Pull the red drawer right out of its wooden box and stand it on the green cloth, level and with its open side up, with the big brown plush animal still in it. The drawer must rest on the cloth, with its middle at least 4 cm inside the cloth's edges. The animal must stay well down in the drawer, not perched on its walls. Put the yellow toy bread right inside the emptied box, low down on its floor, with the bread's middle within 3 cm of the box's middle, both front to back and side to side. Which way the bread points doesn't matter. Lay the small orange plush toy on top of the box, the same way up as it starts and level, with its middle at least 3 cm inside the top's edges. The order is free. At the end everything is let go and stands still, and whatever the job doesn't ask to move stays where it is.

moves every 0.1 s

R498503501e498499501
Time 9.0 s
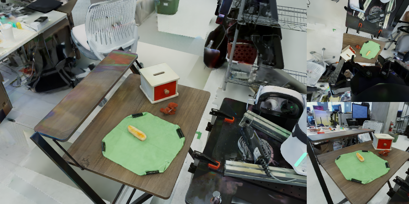C542 R554611478482598492484489402087e654540401

R492510504501499500500e493498505
R482522508502498500500e485496511
R471537512504496499500e475494518
R461553514505493499500e464493524
R454567516507491498500e453493530
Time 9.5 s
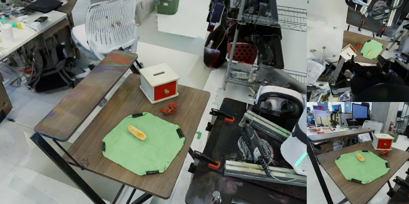C542 R546621481482598495486492401087e647539405

R451579517509489497500e443494532
R452588516510488497500e435497532
R454594514512486496500e428501530
R459598511514485496500e423506526
R464599507515483496500e420512522
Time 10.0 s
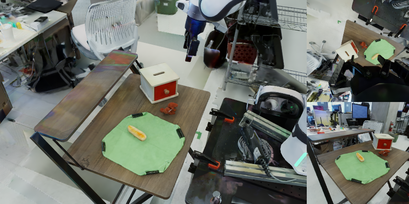C542 R529653484484599505500505400087e624539415

R470598502516482496500e419517516
R477594499516481496500e420523511
R484588498517480496500e422527504
R489581496517479496500e425530497
R495571496517479496500e431532493
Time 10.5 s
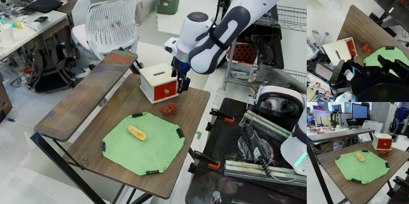C542 R522687480486597520523523405087e598546418

R499560497515480497500e440533490
R501549498514482498500e449531488
R503538499512484498500e459527488
R503527500510488499500e469522489
R502516501507491499500e480515492
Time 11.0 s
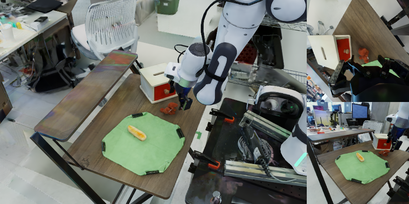C542 R523705478484594531541535416087e580556415

R501506502504494500500e490508495
R500500503503496500500
R499496504502498501500
R499495503
R500496503
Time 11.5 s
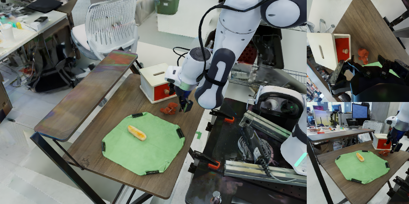C542 R522707478483593532544537418087e578558414

R500496502
R501497502
R501498500
hold
hold
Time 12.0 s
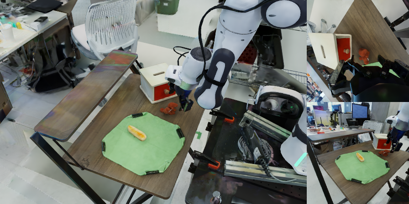C542 R523706478482593533544538419087e577559413

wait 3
R497507503
R493515505500499500500
R491522507
R489529509
R487530511
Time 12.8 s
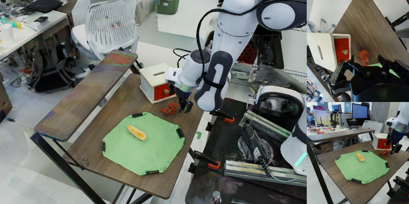C542 R523709479482593533544538419087e576560414

R487529511
R487525510
R488521508
R489516506
R490512505
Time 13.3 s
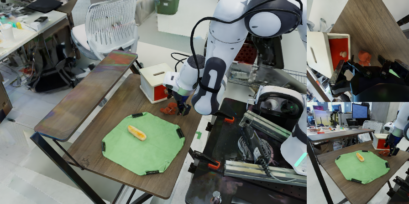C542 R521715481482592534545538419087e571566417

R491509503
R492508502
R493507502498500501460
R493507501498500501460
R494506502499500500460
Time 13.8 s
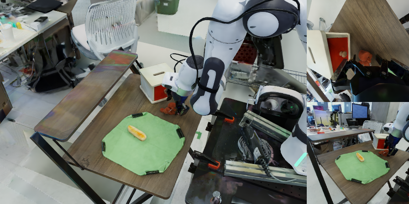C542 R520716482482593533545538419075e570567418

R496505502500500500460
R498503500500499500460
R499502499500499500460
R500500499499500500460
R501500499499501500460
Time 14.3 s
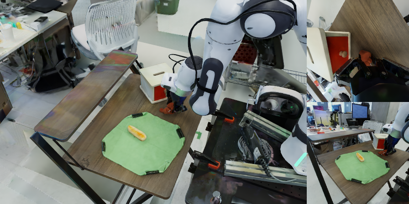C542 R519718482482593533546538419041e570568419

R501500499499501500460
R501499499500501500460
R501499498500500500460
R501499498
R501499499
R501499499
R501499499
R501482499499503499490
R501464500499505499490
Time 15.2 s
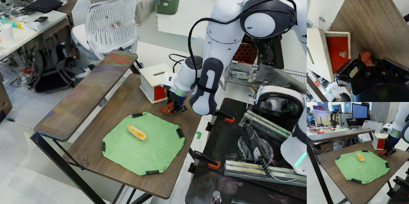C542 R519717483482593533544538419041e571567419

R501449501498511499490
R501438501497516499490
R503436498495521499490
R505438496494524500490
R505442495494526500490
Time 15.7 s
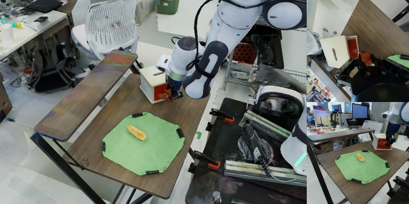C542 R517698486489593535528536411041e579557410

R505445497495527500490
R502450501495528500490
R499454504496528500490
R495461510497528500490
R493467516497528500490
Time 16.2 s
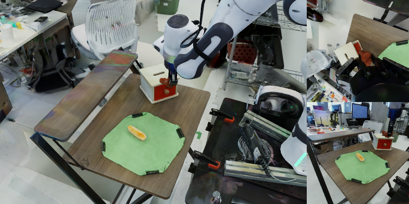C542 R518682488500594534500534406041e586551404

R489477523498528499490
R486485529499528499490
R483494536501528498490
R482502541502528498490
R480509542502527497490
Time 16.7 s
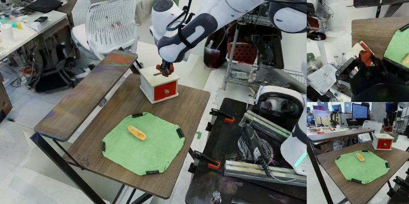C542 R515675497511595531468533411041e581555404

R478514541502527497490
R478520537502525497490
R477523533502523498490
R479526525502519498490
R481527520501515499490
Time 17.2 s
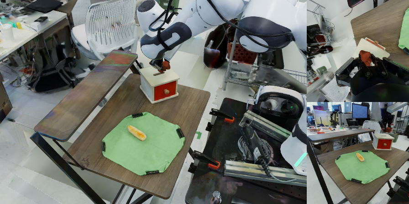C542 R511680512523593530443538427041e567570409

R484526512500510499490
R486524506499507500490
R488518502498504501490
R490514499497503501490
R491509497497502501490
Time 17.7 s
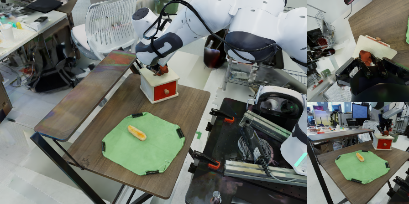C542 R510687515527591530439540432041e562578411

R491507497497501502490
R492505496497501502490
R492504496497501502490
R492504496497501502490
R492504496497501502490
R492504496497501502529
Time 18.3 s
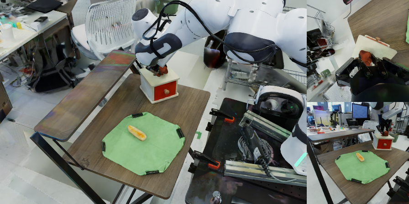C542 R509688515526592530438540432041e561578411

R493503497497501501529
R496502499498500500529
R498501500498500500521
R500500501499499500513
hold
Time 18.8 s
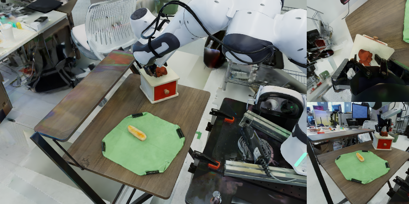C542 R507689514525593528437538432070e561579412

hold
hold
hold
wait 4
R497486494
R493472490
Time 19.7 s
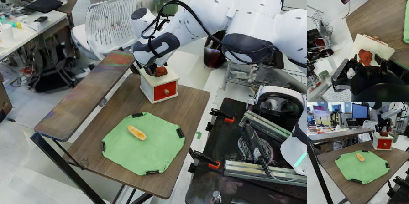C542 R507689515525593528437538432070e561579412

R490459484
R489450479
R492450477
R495455477
R500466482
